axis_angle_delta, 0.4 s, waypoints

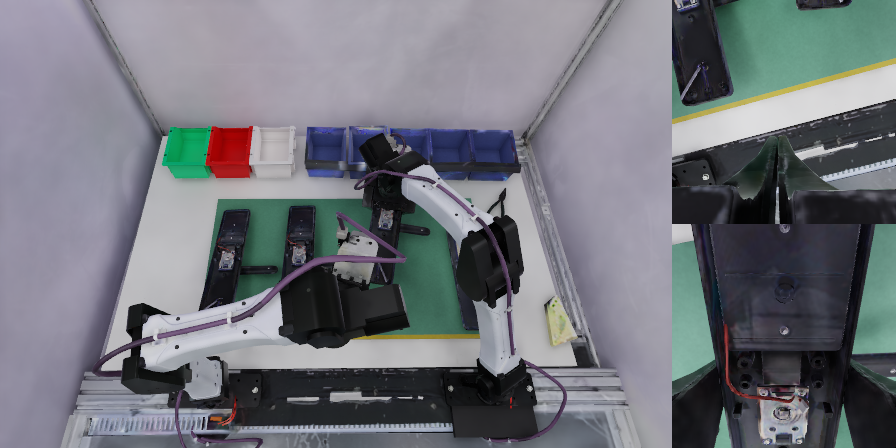R 427 -97 100, 42 -12 -90, -19 -98 5, 74. L 114 29 281, 60 -14 -79, -25 -97 -2, 0. Camera -104 50 972, 48 -1 -88, -1 -100 1

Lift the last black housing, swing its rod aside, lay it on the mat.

right position: -10.5 2.2 5.5; rotation: 0.24 0.59 -0.77 21.9; gripper: 3.3
left position: 0.0 -0.1 -0.3; rotation: 0.72 0.67 -0.16 0.6
